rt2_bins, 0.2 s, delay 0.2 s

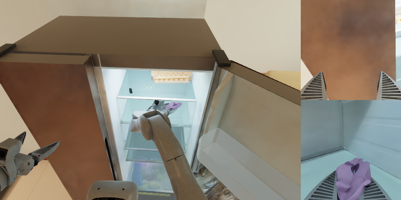R 743 -234 28, 70 -64 -32, -68 -74 0, 48. L 248 331 284, 93 0 -36, -11 -96 -26, 119. Camera -197 -103 851, 78 2 -63, 2 -100 0

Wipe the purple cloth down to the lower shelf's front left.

0 131 126 128 129 128 132 241 128 128 128 128 128 128 2
